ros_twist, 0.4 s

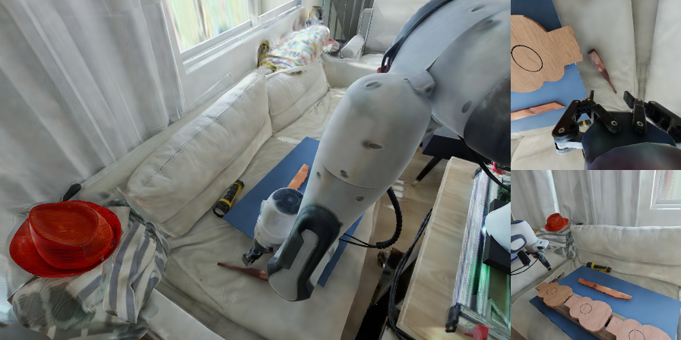R 515 290 151, 27 2 -96, 20 98 8, 70. Camera 261 548 856, 49 -54 -68, -78 -62 -7

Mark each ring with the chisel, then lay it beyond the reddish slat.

twist: {linear: {x: 0.046, y: 0.041, z: -0.006}, angular: {x: -0.08, y: -0.11, z: 0.61}}
gripper: {position: 0.061}
